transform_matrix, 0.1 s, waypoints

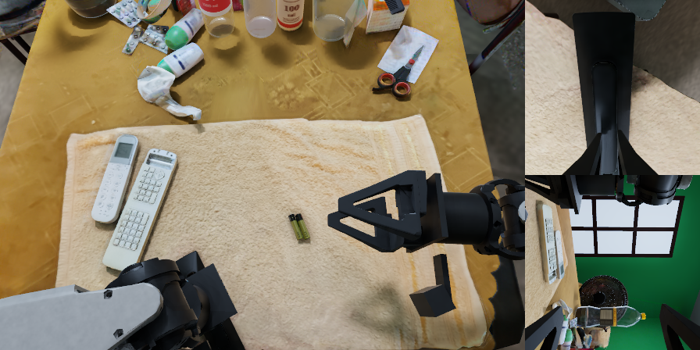R 446 -27 186, 0 100 0, 0 0 100, 77. L 335 151 47, -1 -1 -100, -53 85 0, 12. Camera 338 41 584, 35 6 -93, 5 -100 -5
right matrix: -1.000 -0.004 0.003 0.446 0.003 -0.002 1.000 -0.027 -0.004 1.000 0.002 0.186; gripper: 0.077
left matrix: -0.851 -0.525 -0.009 0.335 -0.525 0.851 -0.006 0.151 0.011 -0.001 -1.000 0.047; gripper: 0.012

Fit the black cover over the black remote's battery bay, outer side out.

right matrix: -1.000 -0.003 -0.001 0.443 -0.001 0.006 1.000 -0.025 -0.003 1.000 -0.006 0.186
left matrix: -0.850 -0.526 -0.006 0.336 -0.526 0.850 -0.006 0.151 0.008 -0.002 -1.000 0.048; gripper: 0.004
